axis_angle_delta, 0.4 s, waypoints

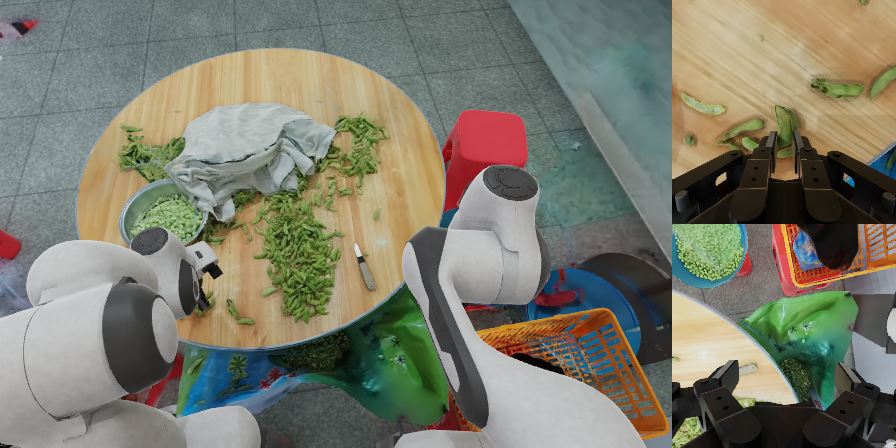R 326 -226 304, 0 1 -100, -100 0 0, 85. L 352 347 54, 1 0 -100, -74 -67 0, 15. Camera 6 -21 1063, 50 3 -87, 4 -100 -1

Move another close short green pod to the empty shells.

right position: 0.0 0.0 0.0
left position: 0.6 1.7 -1.2; rotation: 0.21 0.12 -0.97 2.1; gripper: 1.5
